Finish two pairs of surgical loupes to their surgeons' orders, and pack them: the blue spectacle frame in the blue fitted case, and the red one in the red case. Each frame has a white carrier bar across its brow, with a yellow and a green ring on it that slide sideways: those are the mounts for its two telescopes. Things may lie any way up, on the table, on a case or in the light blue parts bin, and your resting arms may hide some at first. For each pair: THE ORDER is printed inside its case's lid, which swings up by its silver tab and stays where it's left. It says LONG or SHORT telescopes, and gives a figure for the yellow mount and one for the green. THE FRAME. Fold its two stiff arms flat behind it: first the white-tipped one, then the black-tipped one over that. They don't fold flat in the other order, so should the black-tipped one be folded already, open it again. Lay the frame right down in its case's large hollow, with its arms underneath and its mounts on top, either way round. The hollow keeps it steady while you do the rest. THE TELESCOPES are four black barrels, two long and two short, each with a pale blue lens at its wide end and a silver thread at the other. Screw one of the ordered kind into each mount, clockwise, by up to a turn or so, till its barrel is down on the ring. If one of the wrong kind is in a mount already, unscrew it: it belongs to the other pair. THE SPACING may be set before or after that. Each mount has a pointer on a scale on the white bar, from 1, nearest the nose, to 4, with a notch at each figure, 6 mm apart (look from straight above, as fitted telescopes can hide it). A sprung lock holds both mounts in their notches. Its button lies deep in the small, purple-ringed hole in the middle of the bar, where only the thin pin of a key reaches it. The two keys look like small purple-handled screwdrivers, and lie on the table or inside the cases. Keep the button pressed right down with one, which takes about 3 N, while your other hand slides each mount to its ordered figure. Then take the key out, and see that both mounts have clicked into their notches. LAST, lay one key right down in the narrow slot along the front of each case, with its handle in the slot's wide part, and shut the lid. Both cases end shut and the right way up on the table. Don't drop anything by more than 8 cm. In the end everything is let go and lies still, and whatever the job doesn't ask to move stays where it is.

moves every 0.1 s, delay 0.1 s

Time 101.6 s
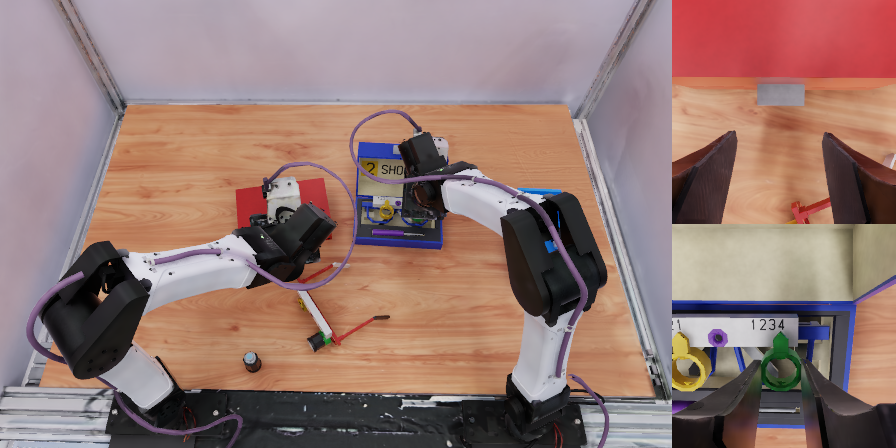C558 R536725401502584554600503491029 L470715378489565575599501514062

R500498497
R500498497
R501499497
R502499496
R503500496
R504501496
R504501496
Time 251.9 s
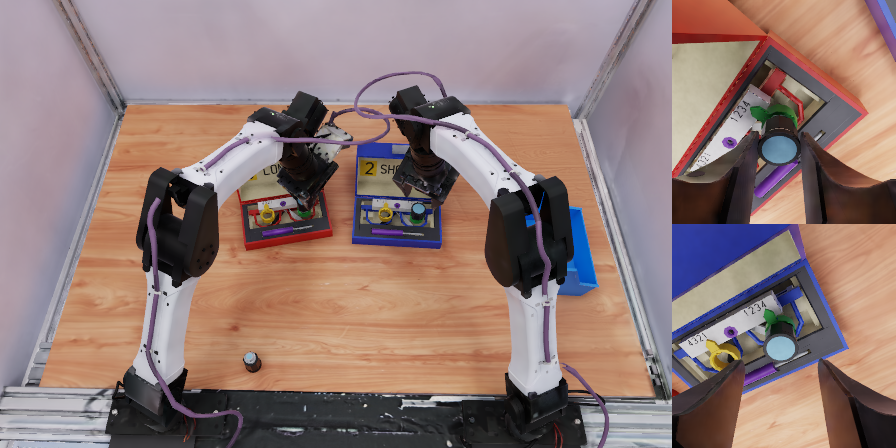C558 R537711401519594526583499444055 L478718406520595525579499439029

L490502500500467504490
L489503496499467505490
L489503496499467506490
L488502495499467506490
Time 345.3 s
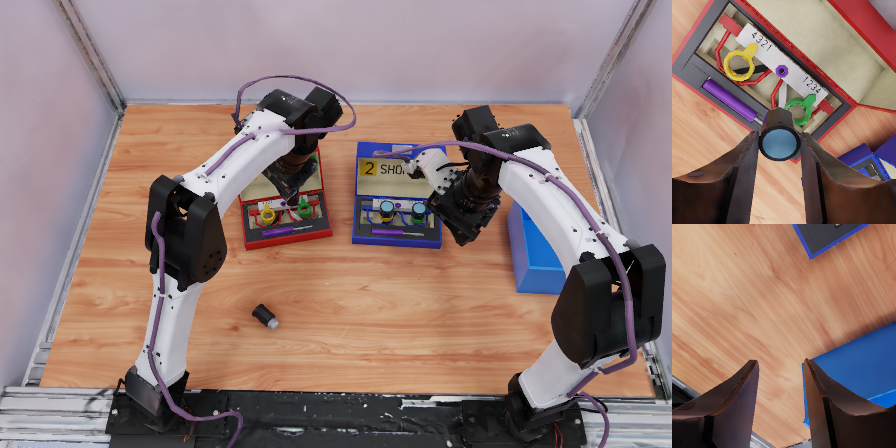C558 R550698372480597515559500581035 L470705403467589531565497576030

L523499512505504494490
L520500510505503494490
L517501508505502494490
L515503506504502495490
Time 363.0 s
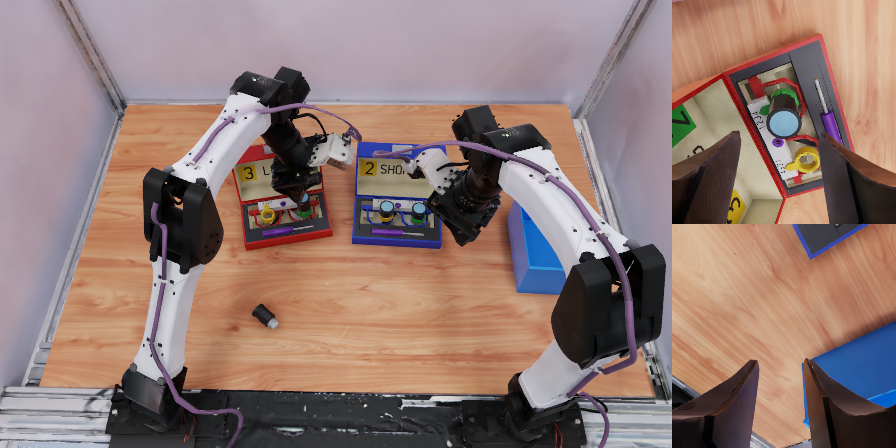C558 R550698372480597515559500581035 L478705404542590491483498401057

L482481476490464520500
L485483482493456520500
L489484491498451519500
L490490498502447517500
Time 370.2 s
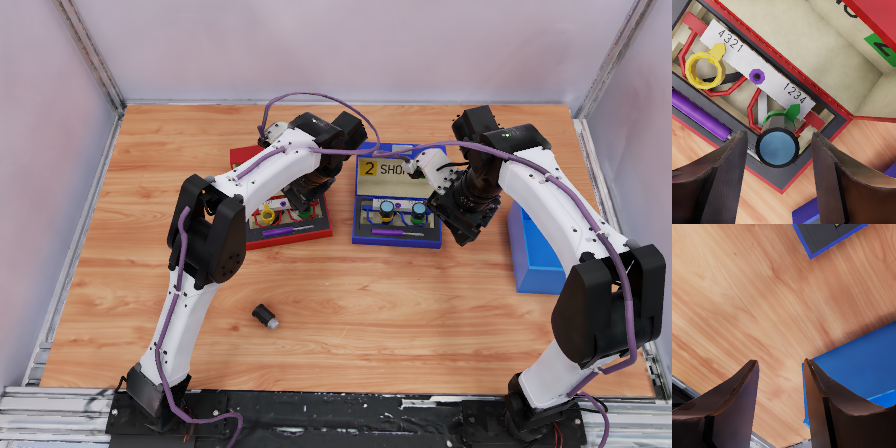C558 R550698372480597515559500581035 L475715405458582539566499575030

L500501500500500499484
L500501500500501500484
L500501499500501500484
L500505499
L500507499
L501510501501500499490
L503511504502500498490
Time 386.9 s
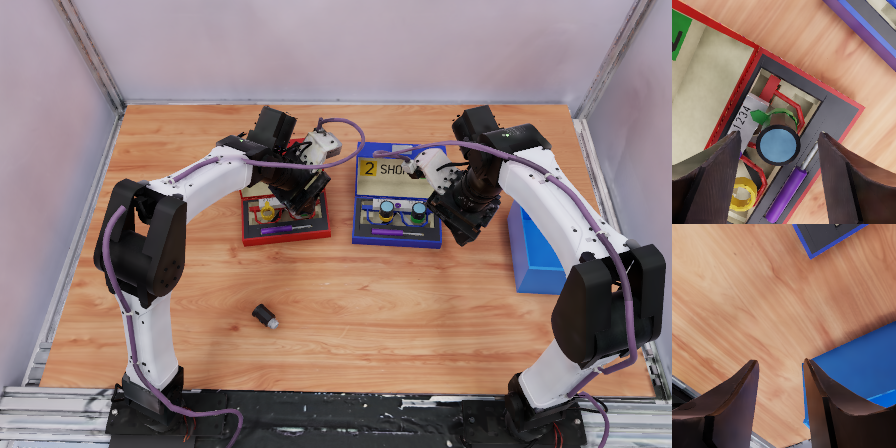C558 R550698372480597515559500580035 L477717404546583531557499418056

L498469496
L496465494495495499500
L492467487491489499500
L486468473483480498494
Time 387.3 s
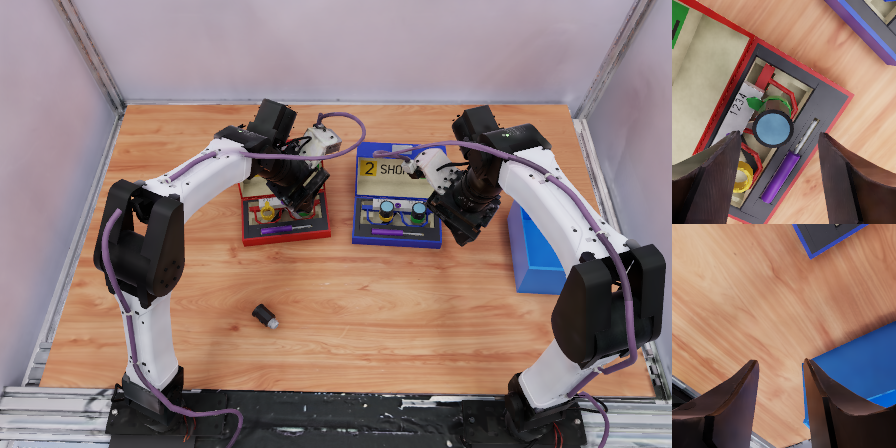C558 R550698372480597515559500580035 L477711402544585528561494421056

L482469463476472497494
L478477456472465497495
L477485452469461498500
L477494449468459499500
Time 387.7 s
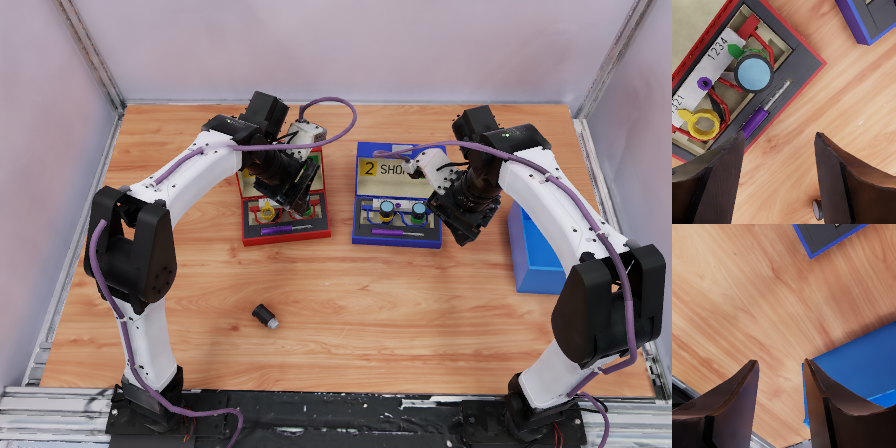C558 R550698372480597515559500580035 L471705392540590520581476446051

L476502446466458500500
L475507444465457501500
L476507445465456502500
L477505446467456503500
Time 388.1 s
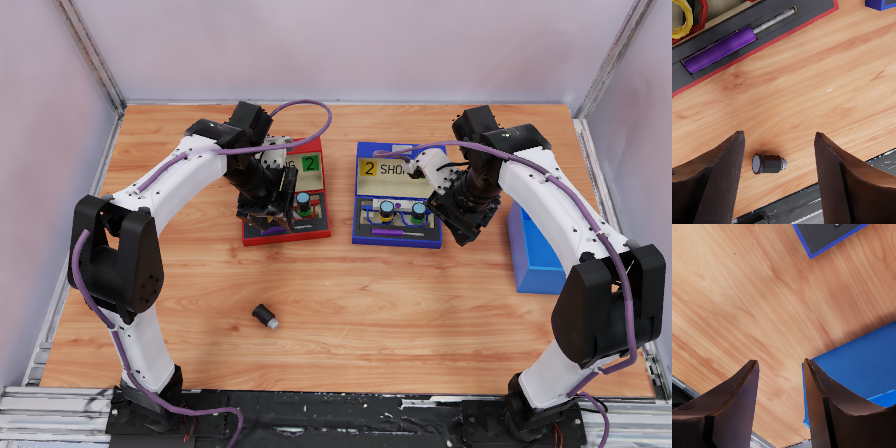C558 R550698372480597515559500580035 L465708379533594508594468486051

L479503446468456504500
L480503446468456505500
L480504447469456506500
L482514456472456506500
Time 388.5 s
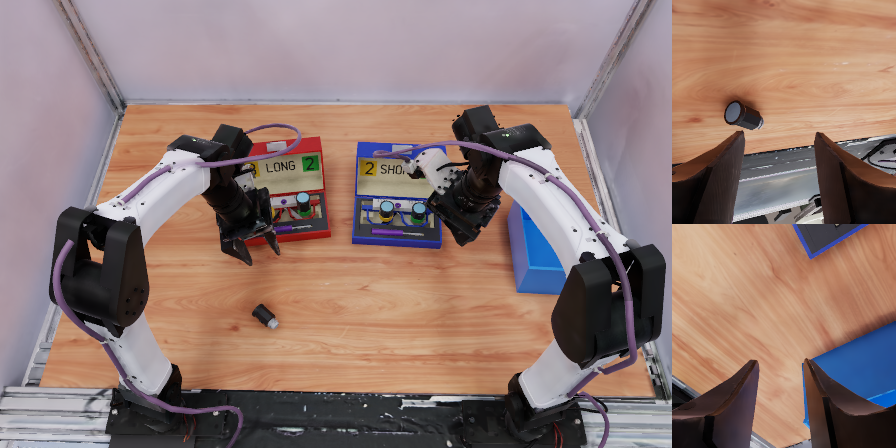C558 R550698372480597515559500580035 L458711364527596493589477538051

L485523464476457505500
L488527470480463505500
L491526475483469504500
L495513482488480503500
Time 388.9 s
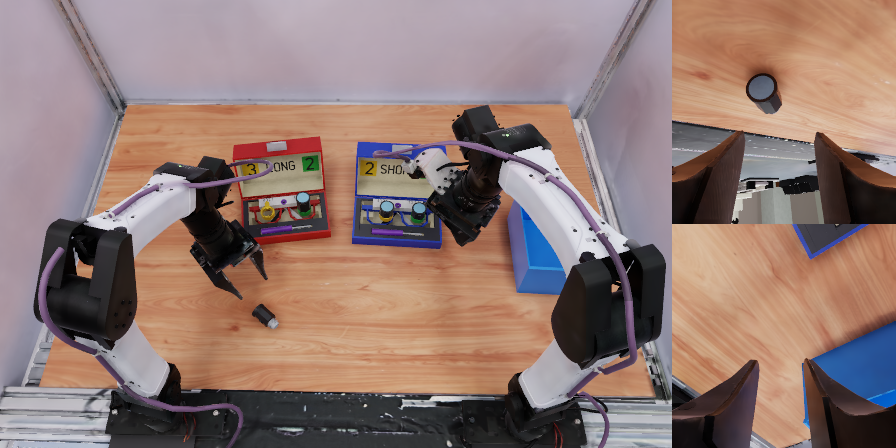C558 R550698372480597515559500580035 L453718354525595483573493568051

L498503486491488502500
L500497491494494500500
L500496492496497500500
L500497492496498500500
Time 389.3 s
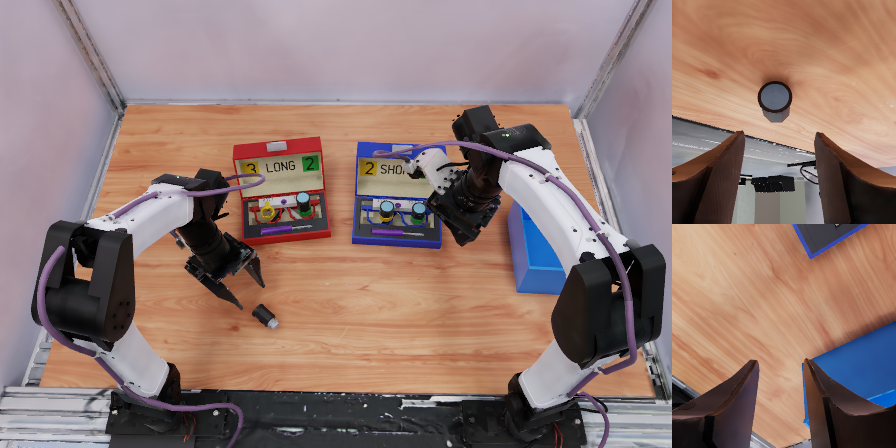C558 R550698372480597515559500580035 L452720353525595482566497575051

L500497492496499499500
L500497492496499499500
L500497491496500499500
L499497492496500500500
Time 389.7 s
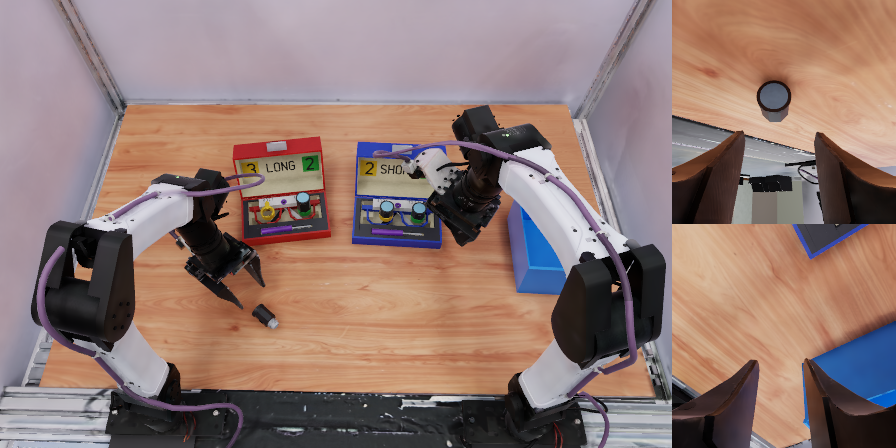C558 R550698372480597515559500580035 L453720353525595482566497575051

L499498492496500500500
L499498494
L499499496
hold
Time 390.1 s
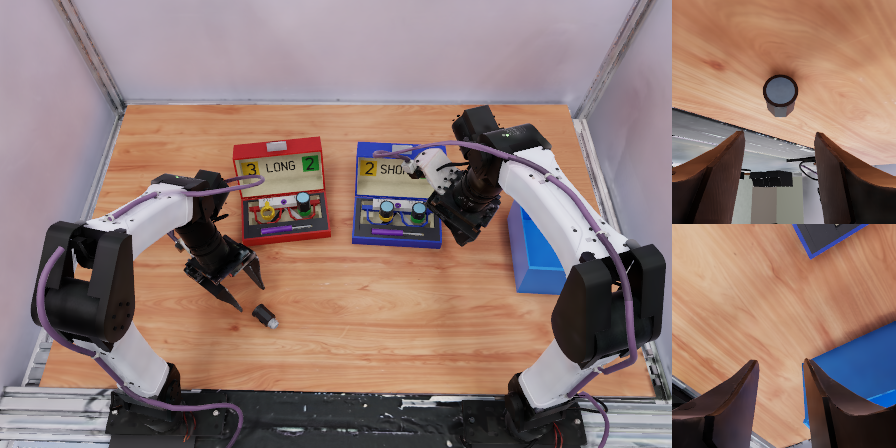C558 R550698372480597515559500580035 L452719351525594479565499576051

hold
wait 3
L504507504502500497500
L508514508503500495500
L509520508502500494500
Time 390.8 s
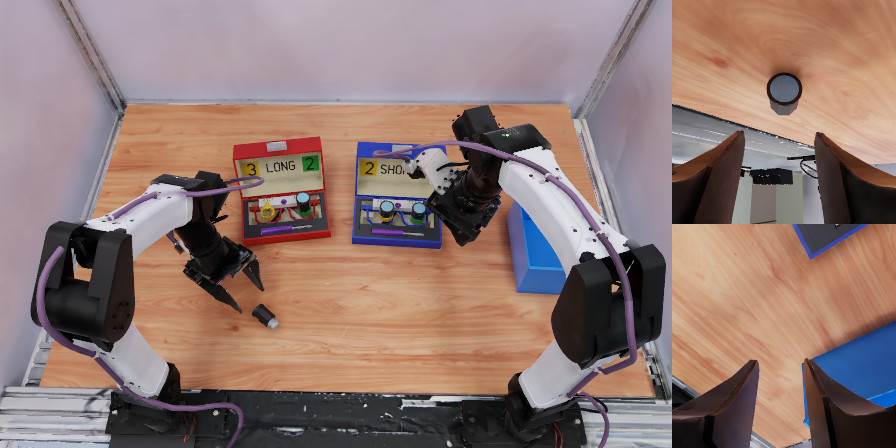C558 R550698372480597515559500580035 L453720350527594479565499576051

L509523509502501494500
L504520504500501497500
L500514499498502500500
L502514502502502500500
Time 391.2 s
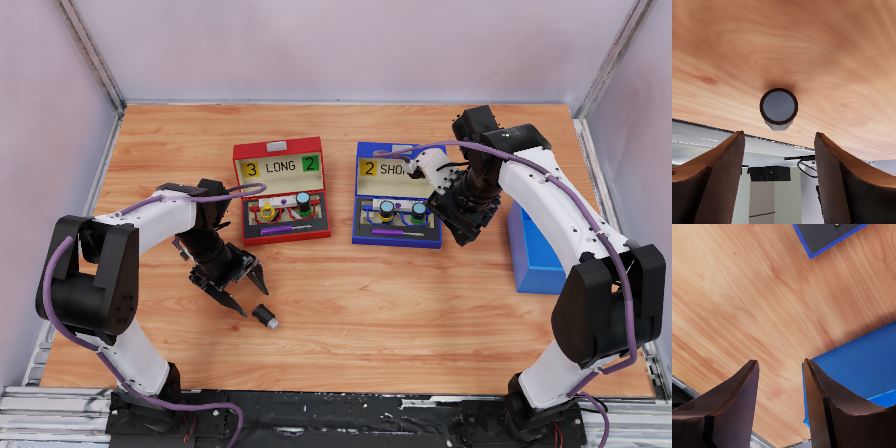C558 R550698372480597515559500580035 L454724350529593477565498576051

L505516505505501499500
L507520506507501498500
L506519507506501499500
L507516508505501499500
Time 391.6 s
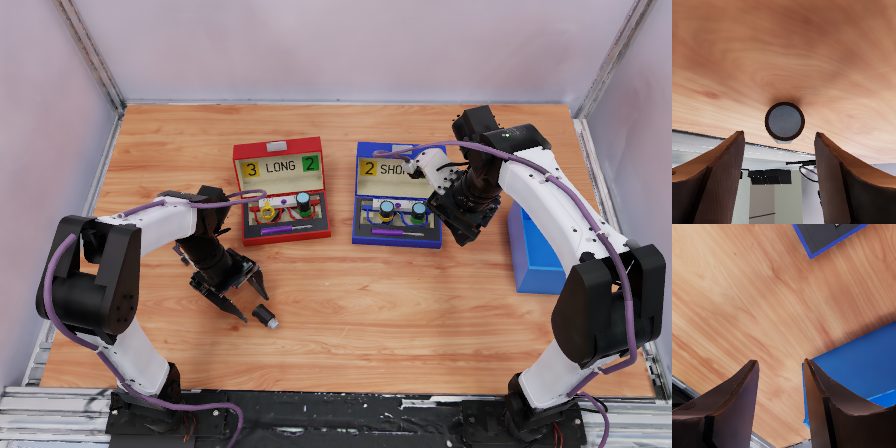C558 R550698372480597515559500580035 L454728349530593480565495576051

L507512508504501500500
L506511503500501501500
L504511498497501501500
L503511495495501502500
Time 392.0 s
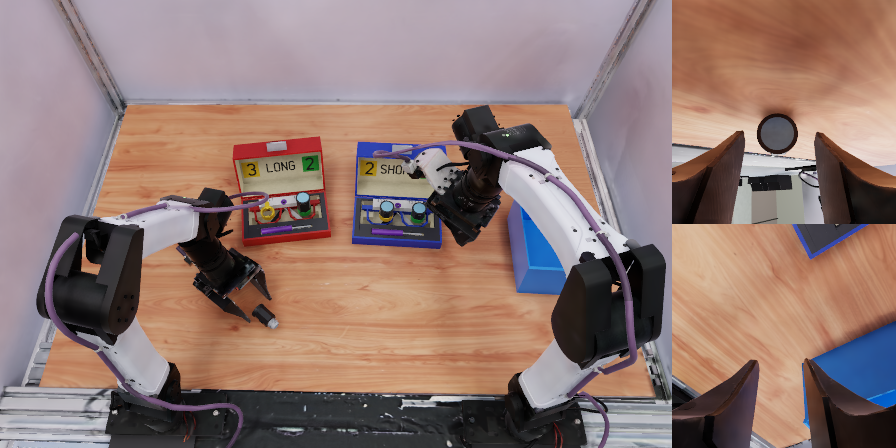C558 R550698372480597515559500580035 L455730350530593480565495576051

L503509496495501502500
L503507497497501501500
L503506498
L502504499
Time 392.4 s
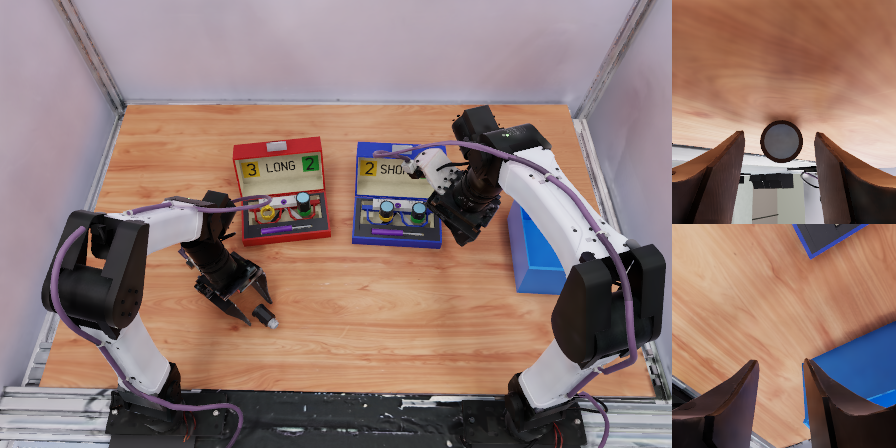C558 R550698372480597515559500580035 L455731349529593479566497575051

L502504499
L502504499498501501469
L502504499498501501469
L502503500499500501477
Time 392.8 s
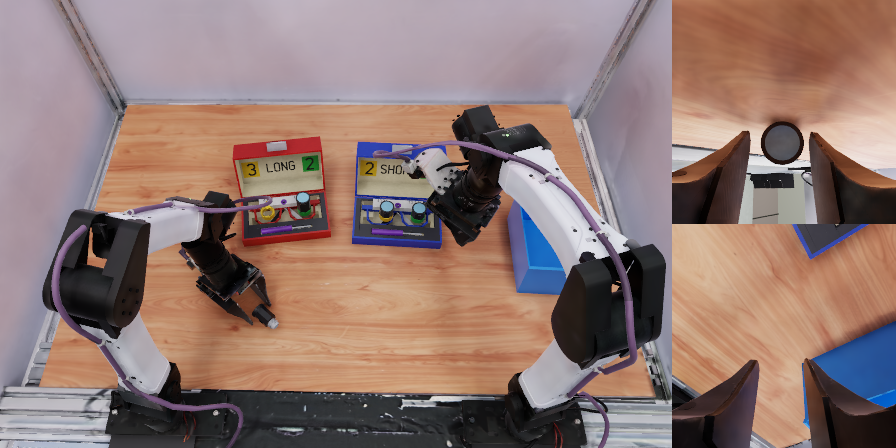C558 R550698372480597515559500580035 L456731348530593477566498575030

L500502502500500501491
L500502502501500501491
L499502503501500501491
L499502503
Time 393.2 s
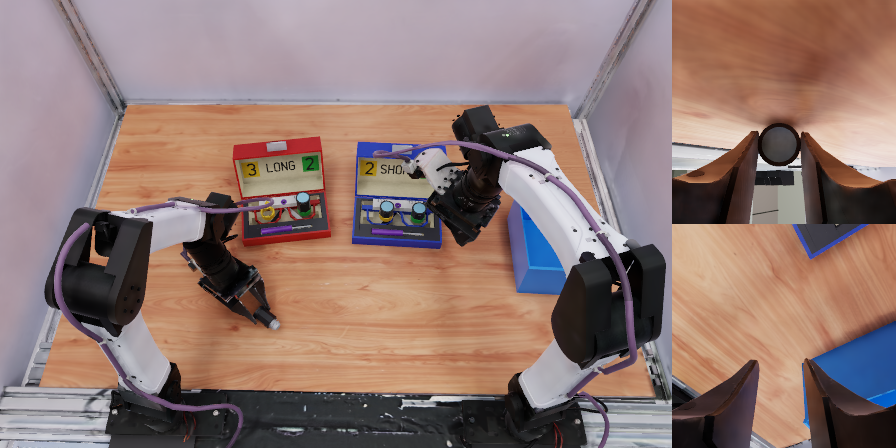C558 R550698372480597515559500580035 L456731348529593475566499575030

L499502503
L499502503
L499502503
L499502503
L499502503
L499502503
L499502503
L498490499499500502490
L497478495497500502490
L495466505498500511490
L493458516501500519490
L492459530505499530490
L490466535507497537490
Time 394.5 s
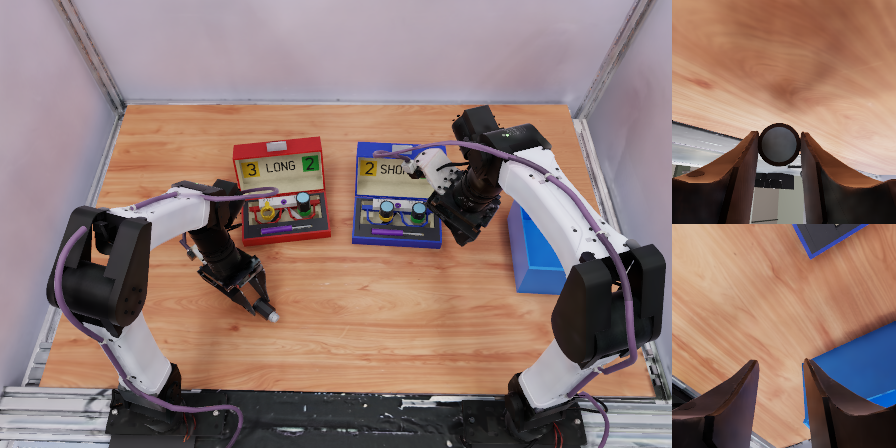C558 R551698372480597515559500580035 L457721356514597479567506574030

L486475536508495542490
L482480537509493545490
L479479542515493546490
L477474547521493547490
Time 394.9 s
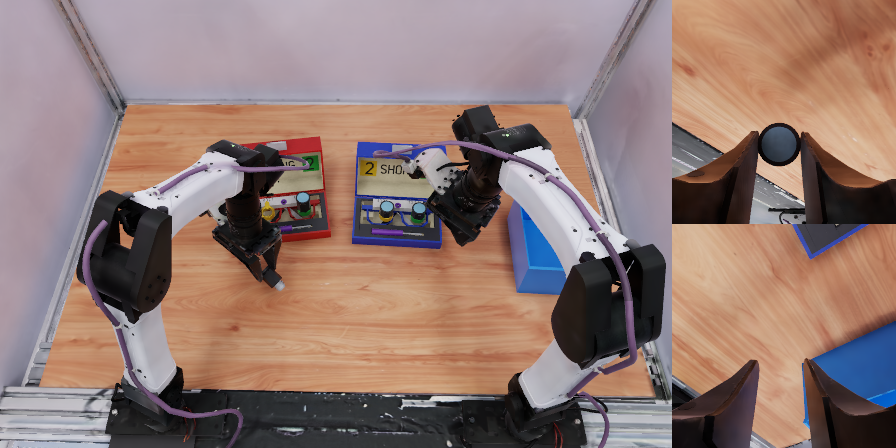C558 R551698372480597515559500580035 L459716369478597491560521577030

L476472550527495546490
L476469552531496545490
L477468555536498542490
L479466559540499540490
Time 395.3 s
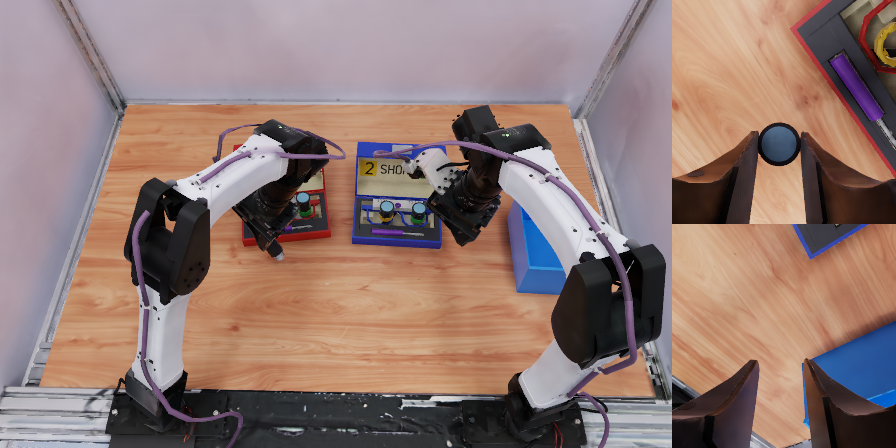C558 R551698372480597515559500580035 L459712384444582515551519584030

L483466563544501534490
L488465566547503528490
L489472555541504522490
L492478546535504516490
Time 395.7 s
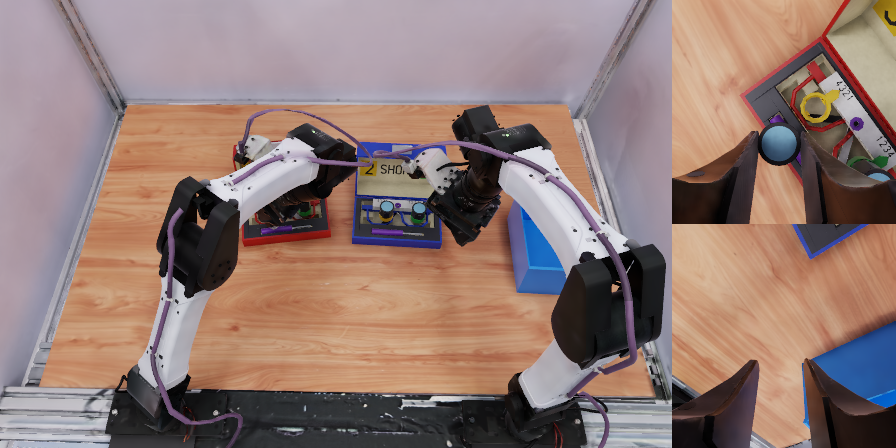C558 R551698372480597515559500580035 L458707399429557542550500586030

L494492530524502511490
L494506517514501507490
L493505508507501506490
L491499503503501506490
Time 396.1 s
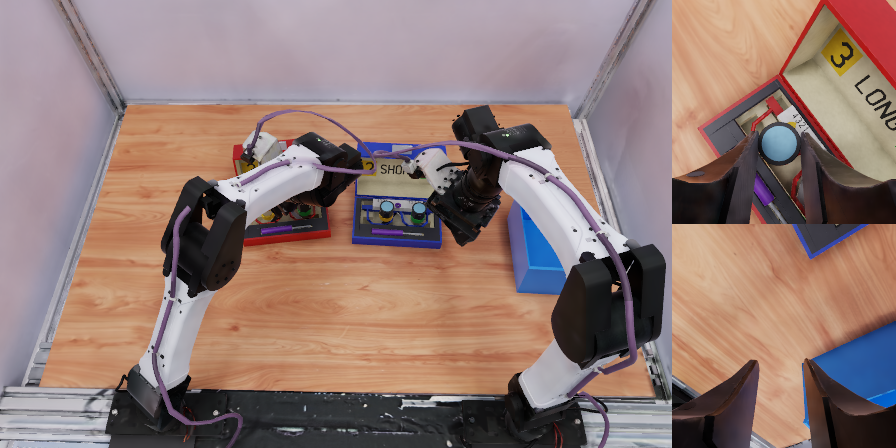C558 R551698372480597515559500580035 L457710403427549548551493586030

L492492503503501506490
L492490504504501506490
L492490504504501506490
L493490504504501506490
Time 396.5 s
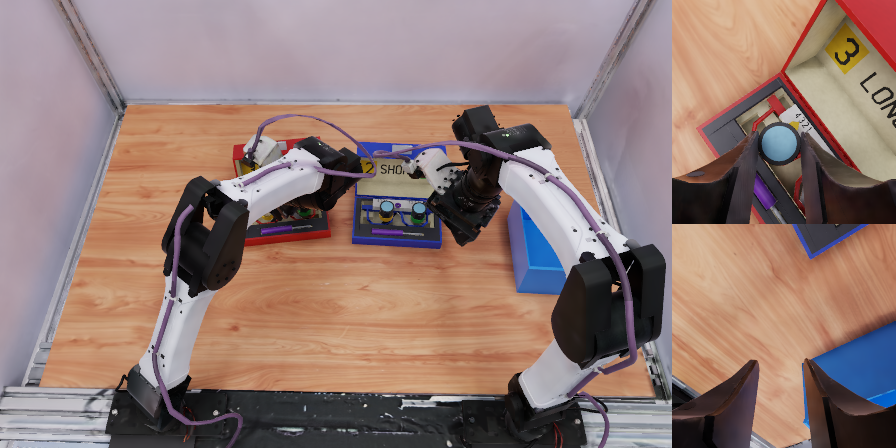C558 R551698372480597515559500580035 L457710403427548548551493586030

L493491504503501505490
L493491503503501505490
L493492503502501505490
L494493502502501504490
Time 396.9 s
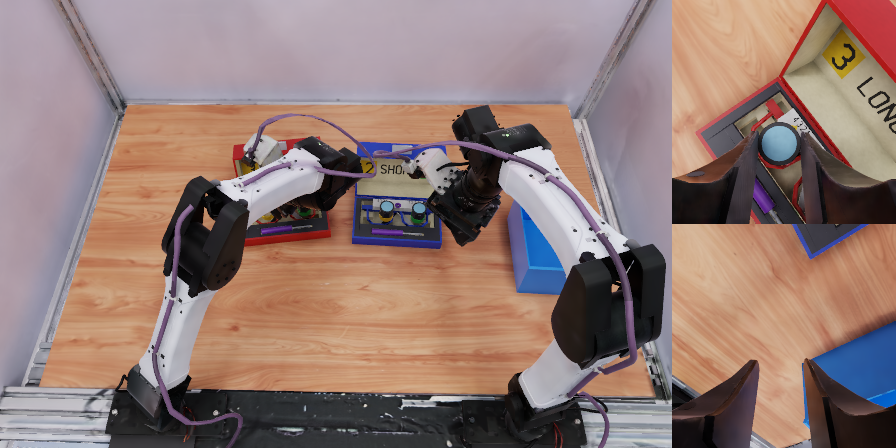C558 R551698372480597515559500580035 L456709403426546549552493585030

L496495501
L497496500
L498497500
L499497500
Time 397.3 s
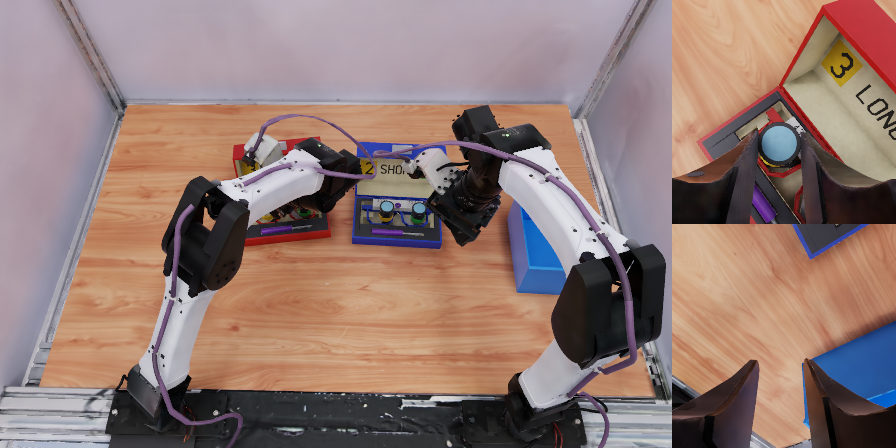C558 R551698372480597515559500580035 L455709404425543550553494585030

L499497499
L500497500
L500497500
L501497500
L501497500
L501497500
L501497500
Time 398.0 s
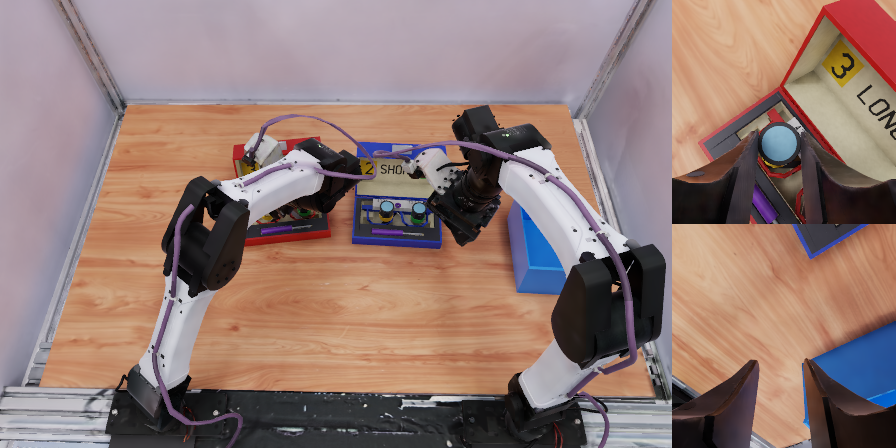C558 R551698372480597515559500580035 L455709403425543550553494585030

hold
hold
hold
hold
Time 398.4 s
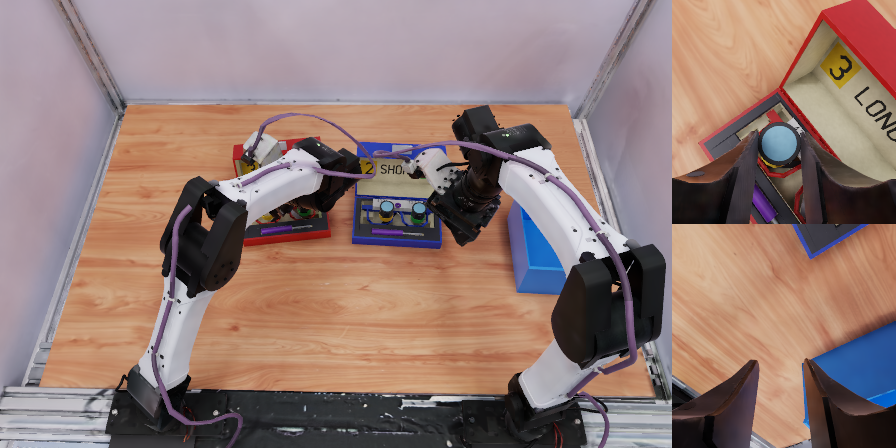C558 R551698372480597515559500580035 L455708403425543550553494584030

L501504499499499500490
L501507499498500500490
L500509498497500501490
L500511498497500502490
L500511498497500501490
L500511498497500501490
L500514498496499502490
L501517499496499502490
L501518499496499502490
L501521499495499503490
L501523500495499503490
L501521500495499503490
L501518500496499502490
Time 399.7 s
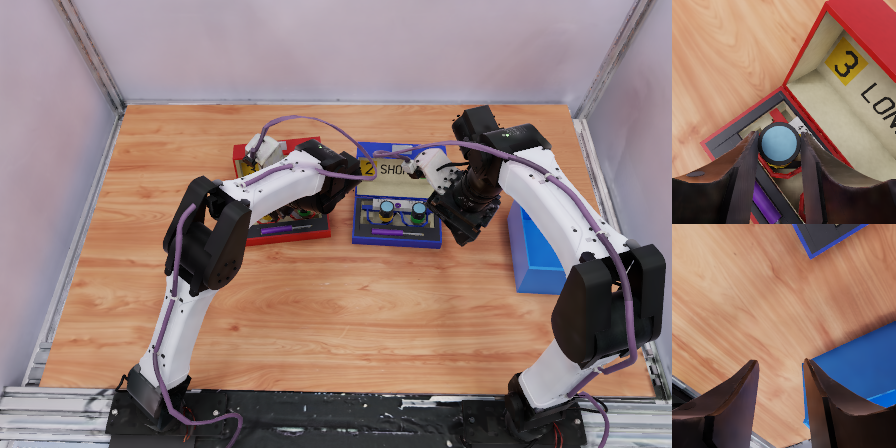C558 R551698372480597515559500580035 L455711403424542549553497585030

L502513500
L502511500
L502511501
L502511501
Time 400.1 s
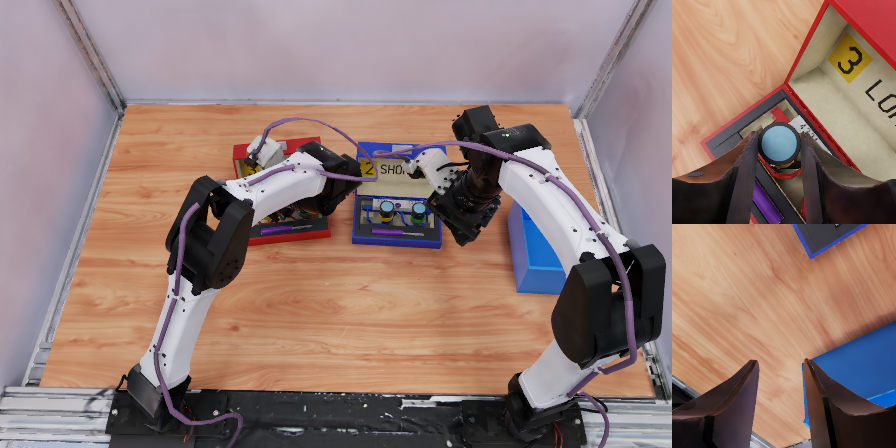C558 R551698372480597515559500580035 L455711403424542549553498585030

L501511500
L501510499
L501509499
L501509499
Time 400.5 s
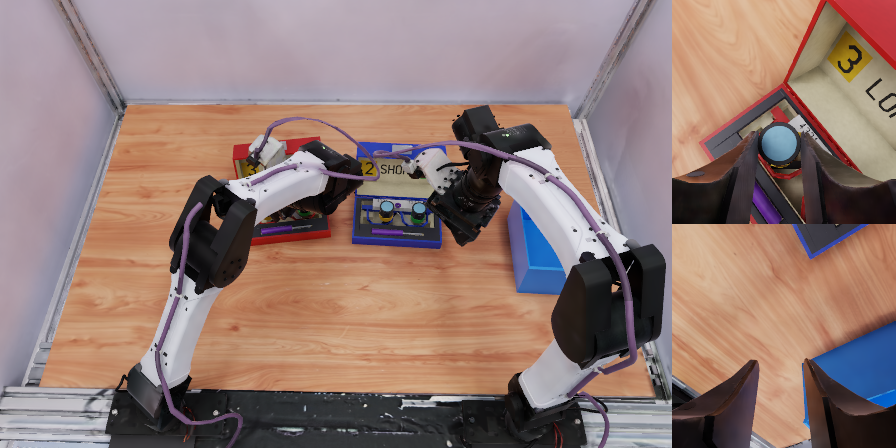C558 R551698372480597515559500580035 L455712403423542548553499585030

L501509499
L501509499
L500503499501500497490
L499497500503499496490
L498490499503499495490
L497484497504499494490
L498484497504500494490
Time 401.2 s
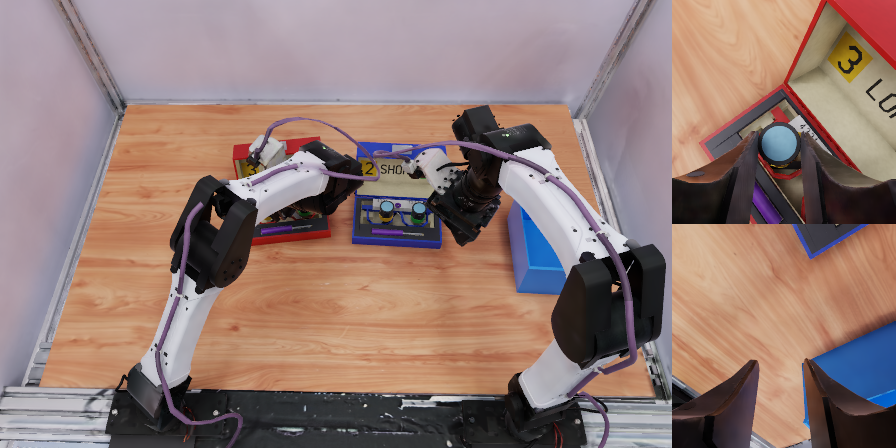C558 R551698372480597515559500580035 L455712403423542549553499585030

L499484497504500494490
L499484499504500496490
L499485500504500497490
L498485500503500497490
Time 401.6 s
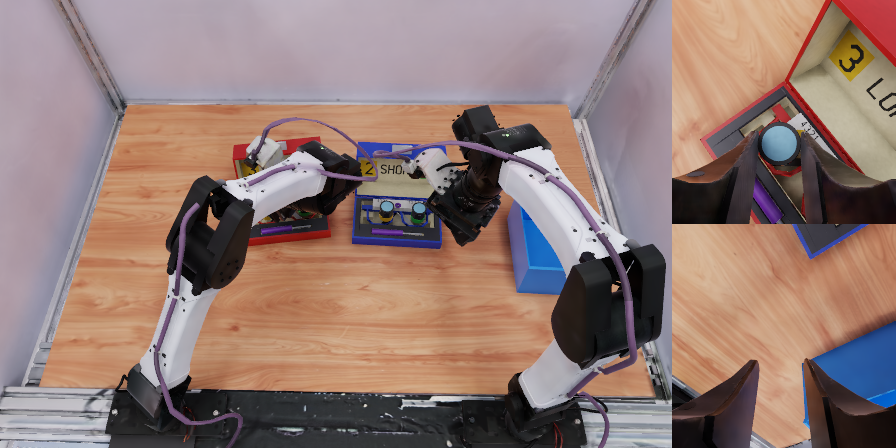C558 R551698372480597515559500580035 L455711403424543548553497585030

L498485500503500497490
L498486500503500497490
L498489500
L499495500
hold
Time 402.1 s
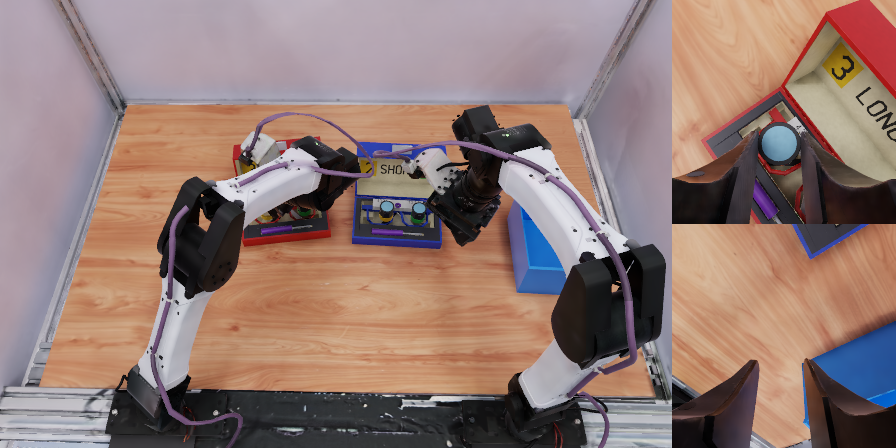C558 R551698372480597515559500580035 L455706403426544550552492585030

L500504499
L500504499
L500504500
L500504500
L500504500
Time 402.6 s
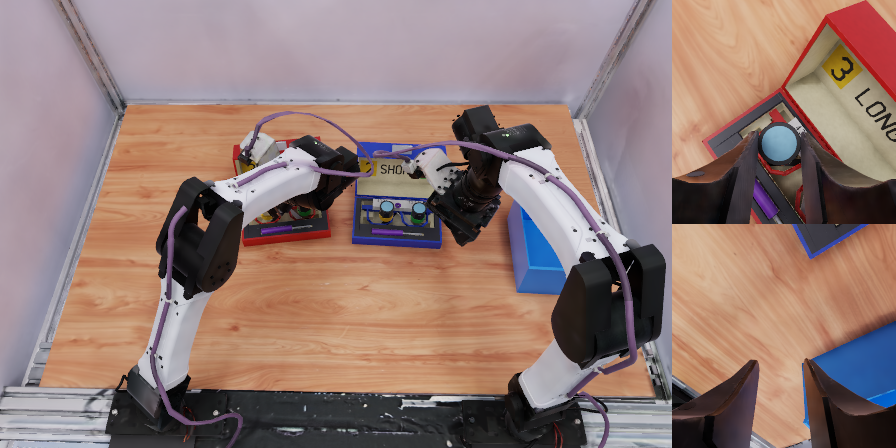C558 R551698372480597515559500580035 L455707403426544550552492585030

L500504500
L500504500
L500503500
L500503500
L500503500
L500503500
L500503500
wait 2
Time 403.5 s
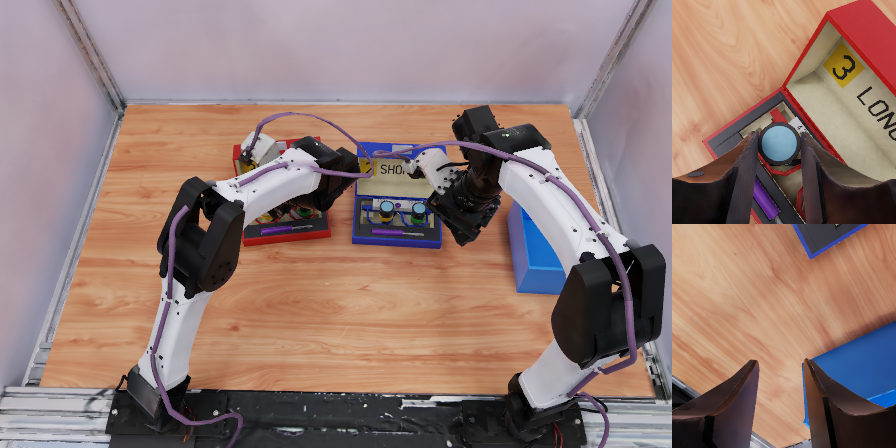C558 R551698372480597515559500580035 L455708403425544550552493585030

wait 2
L499500498499501504490
L498501497498501507490
L498503497498501509490
L498503498499501509490
L501499502502500505490
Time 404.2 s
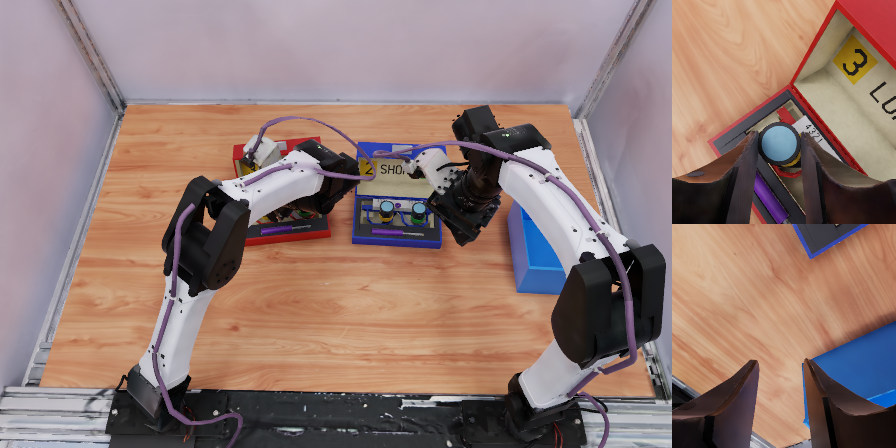C558 R551698372480597515559500580035 L454711401423542547553501585030

L506497505505500499490
L507500505504500499490
L507503505503500499490
L507504505503500499490
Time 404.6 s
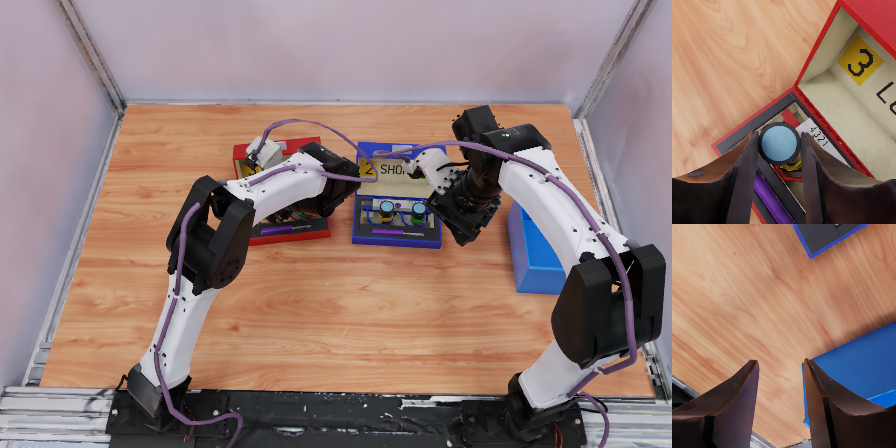C558 R551698372480597515559500580035 L453711402422541548553501585030

L507507505
L507509505502500499490
L507511505
L507510505
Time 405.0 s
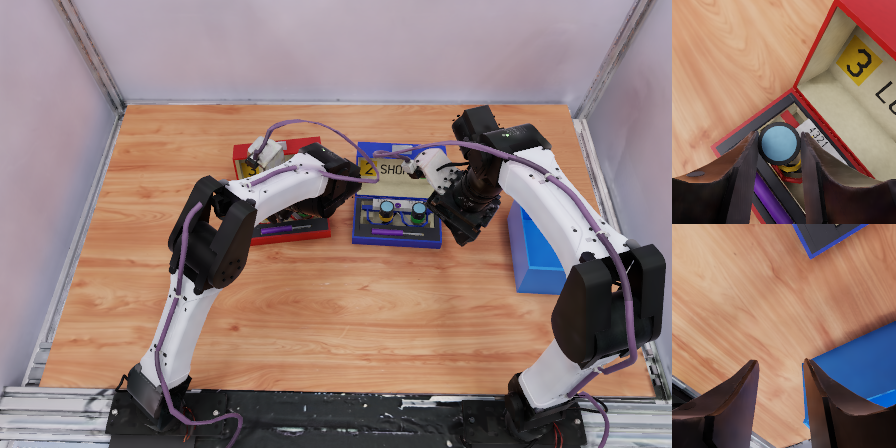C558 R551698372480597515559500580035 L454711402422539549554503584030

L507510504502499498490
L507510504502499497490
L508510504502498496490
L507510504502498496490
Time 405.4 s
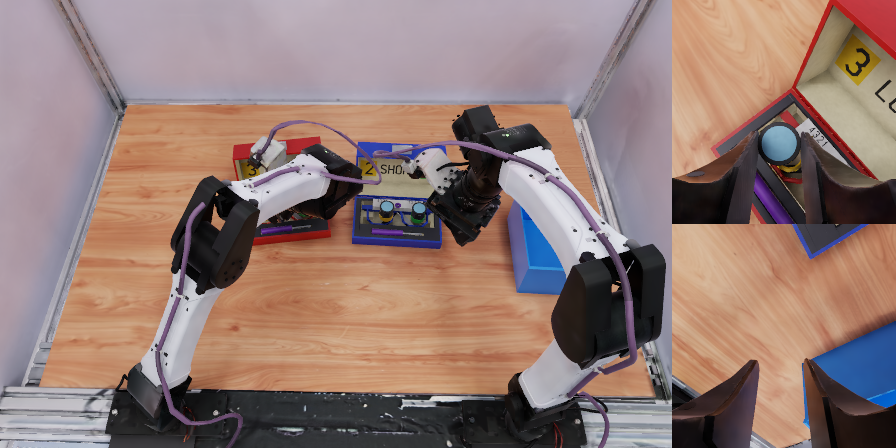C558 R551698372480597515559500580035 L454711402422538549554504584030

L507510503502498496490
L507510503502498495490
L507510503503498495490
L507504503504498494490
L507497502505498493490
L506491501506498492490
L506485501508498491490
L506485501508498491490
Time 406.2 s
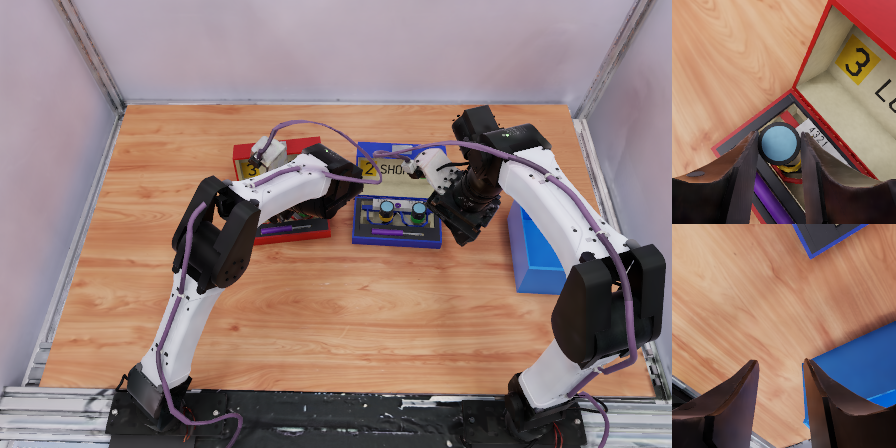C558 R551698372480597515559500580035 L454711402421538549554504584030

L506485501508498491490
L504486501506499492490
L503485501506499494490
L503484500506499495490
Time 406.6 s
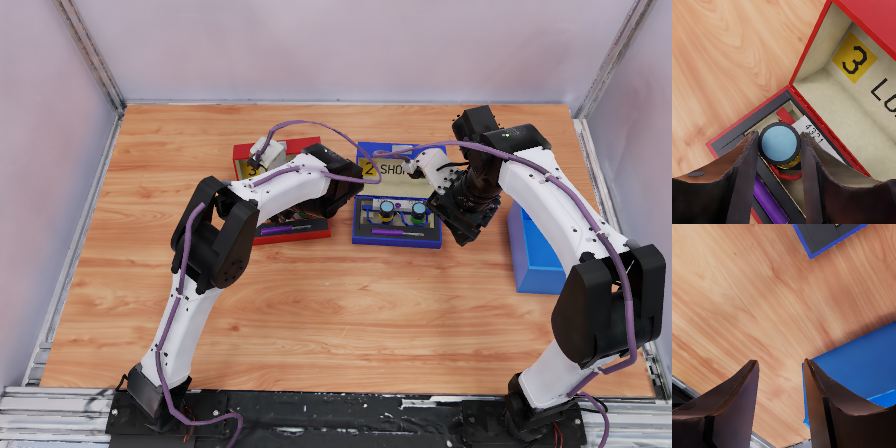C558 R551698372480597515559500580035 L455712402422540549553500585030

L503483501505500495490
L502484501505500496490
L501488501503500497490
L501496500
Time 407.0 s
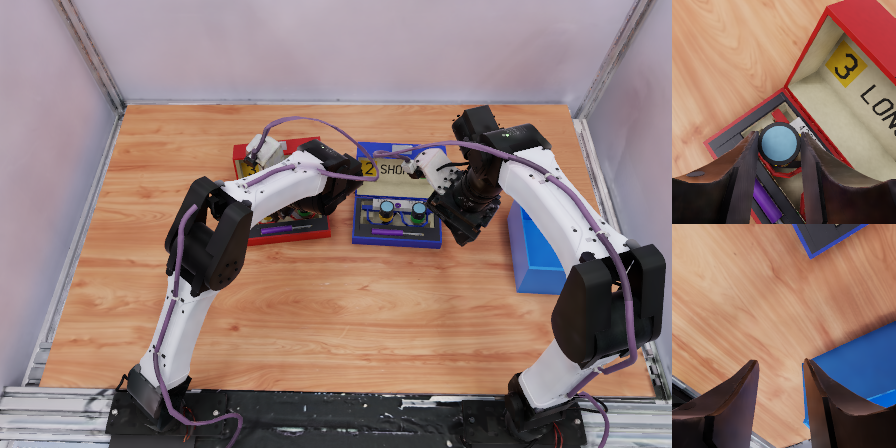C558 R551698372480597515559500580035 L455706403424541551553493585030

L500504499
L500506500
L500506500
L500505500
L500505499
L500505500
L500505500
L499505500
L500504500
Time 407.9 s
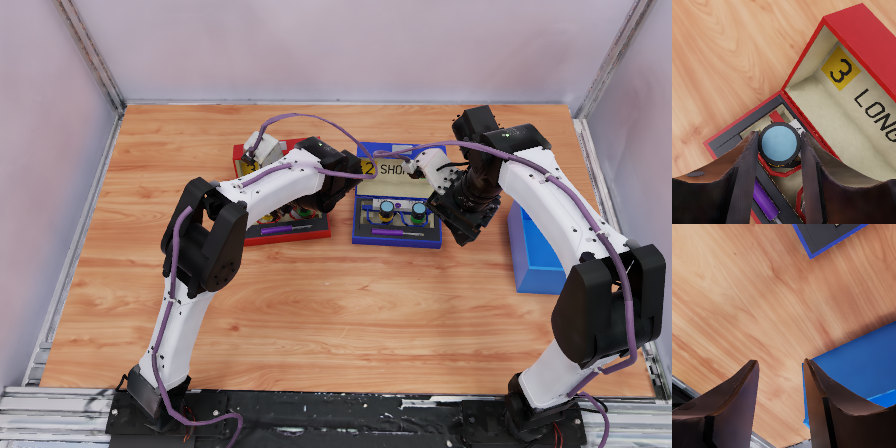C558 R551698372480597515559500580035 L455706403424541551553493585030

L500503500
hold
hold
hold
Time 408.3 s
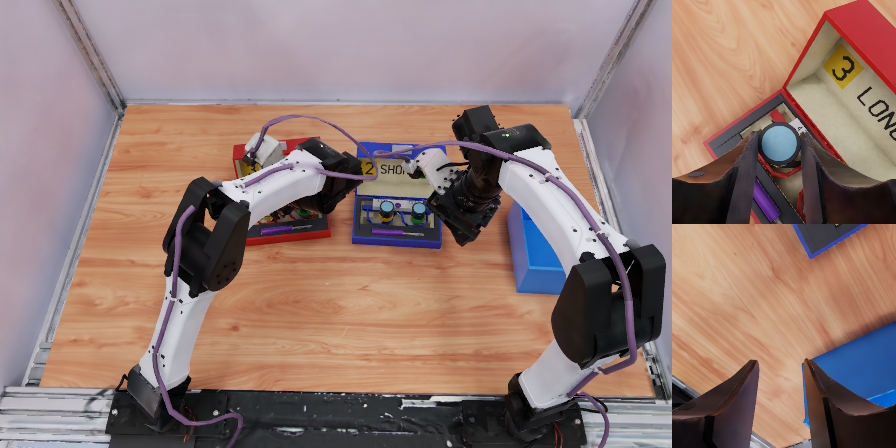C558 R551698372480597515559500580035 L455708403424541550553494585030

hold
L500502500
L500505500499500501490
L500508500
L500510500498500502490
L500507500
L500504500
L500503500
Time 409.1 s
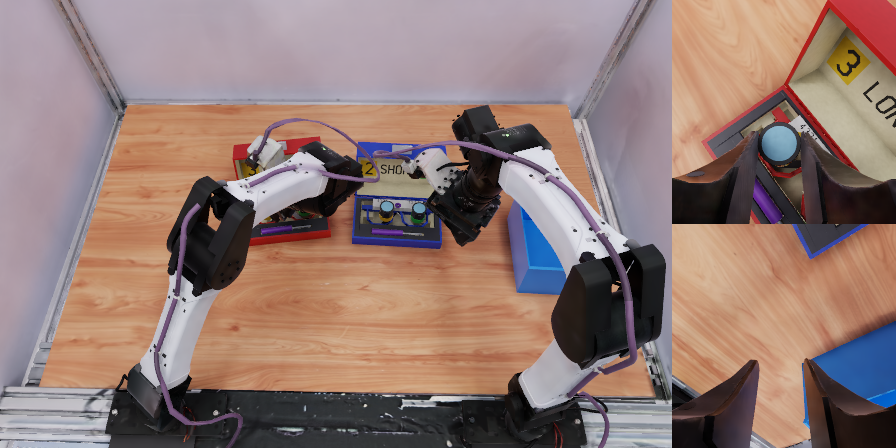C558 R551698372480597515559500580035 L455710403423541549553497585030

L500505501499500501490
L500506501
L501509501
L501508501499500502490
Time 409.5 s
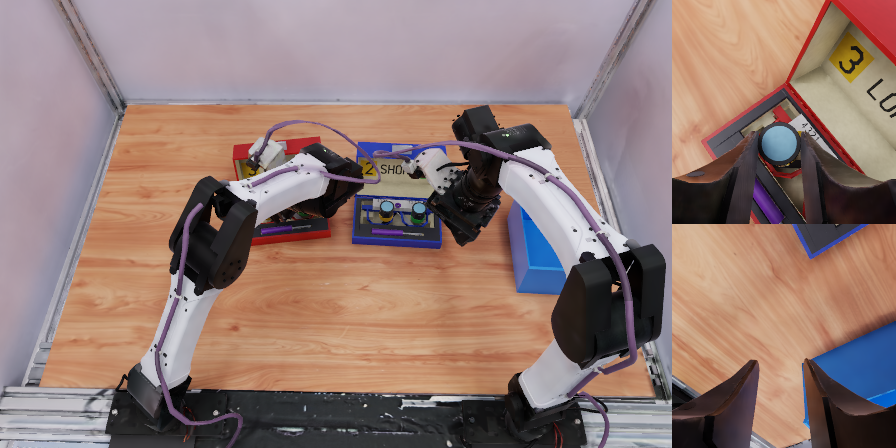C558 R551698372480597515559500580035 L455713402423541549553499585030

L501506501
L501503502
L501502502
L501501502
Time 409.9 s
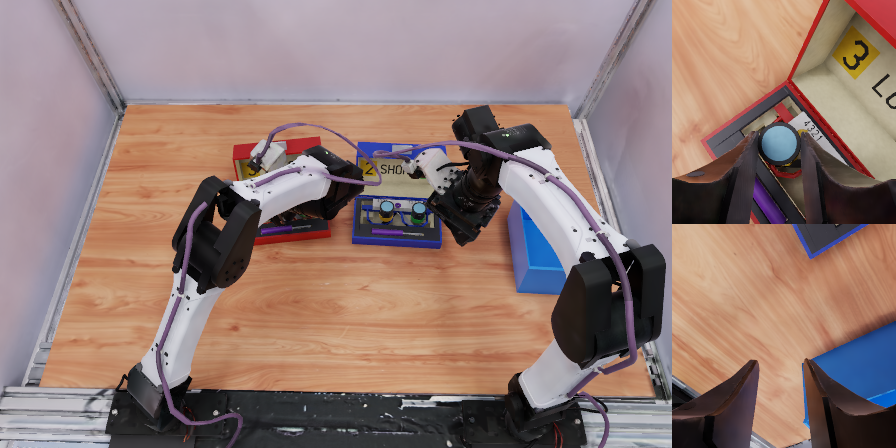C558 R551698372480597515559500580035 L455713402422540549553500585030

L501501502
L501501502
L501501502
L501501502
L501501502
L501501502
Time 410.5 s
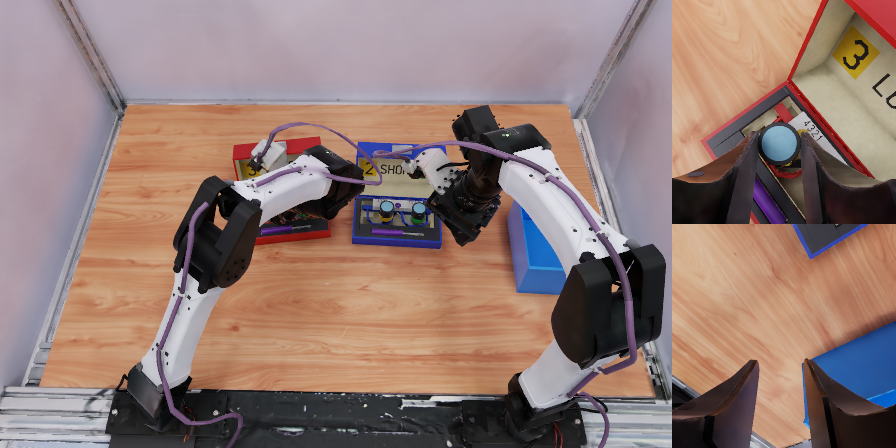C558 R551698372480597515559500580035 L455713402422540548553501585030

L501501501
hold
L501502502
L501503502
